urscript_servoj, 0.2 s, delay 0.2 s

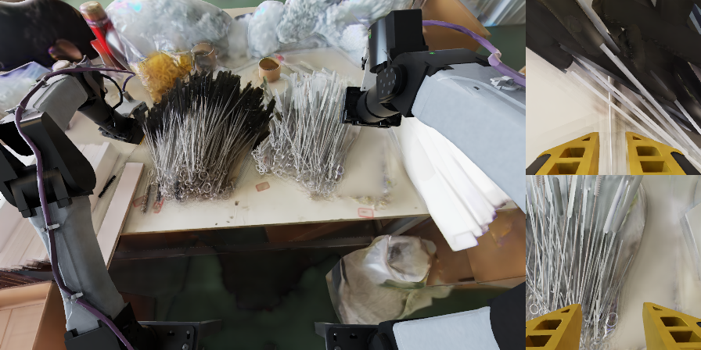R joints 5 96 80 -40 8 10, 434 -216 188, 57 -9 -82, -14 -99 1, 39. L joints 20 149 133 -66 8 36, 509 387 21, 18 -9 -98, -30 -95 3, 14. Camera 62 -23 570, 50 4 -87, 1 -100 -4
servoj([0.0880, 1.6710, 1.3982, -0.6915, 0.1342, 0.1826]) # right
rq_move(148) # right
servoj([0.3411, 2.6052, 2.3244, -1.1474, 0.1418, 0.6338]) # left
rq_move(218) # left

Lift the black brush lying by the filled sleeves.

rq_move(146) # right
servoj([0.3319, 2.6205, 2.3305, -1.1533, 0.0966, 0.6215]) # left
rq_move(217) # left
